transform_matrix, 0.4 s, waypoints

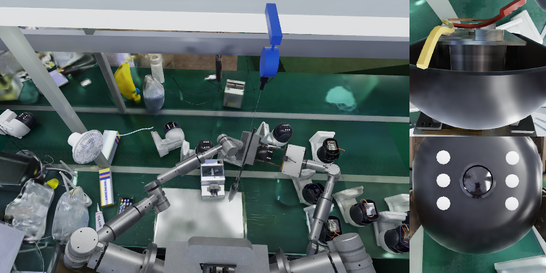R 546 -288 236, 41 84 -35, 84 -21 50, 73. L 551 -244 248, 17 -74 -65, 86 -22 47, 78. Camera -103 36 1376, 55 2 -83, 4 -100 1
right matrix: -0.346 0.842 0.413 0.546 0.496 -0.210 0.843 -0.288 0.796 0.496 -0.346 0.236; gripper: 0.073
left matrix: 0.487 0.857 0.168 0.551 0.638 -0.217 -0.739 -0.244 -0.597 0.468 -0.652 0.248; gripper: 0.078

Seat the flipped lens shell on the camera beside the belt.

right matrix: -0.346 0.843 0.413 0.547 0.494 -0.211 0.843 -0.288 0.798 0.496 -0.343 0.236; gripper: 0.065
left matrix: 0.488 0.857 0.168 0.540 0.638 -0.219 -0.738 -0.203 -0.595 0.467 -0.654 0.290
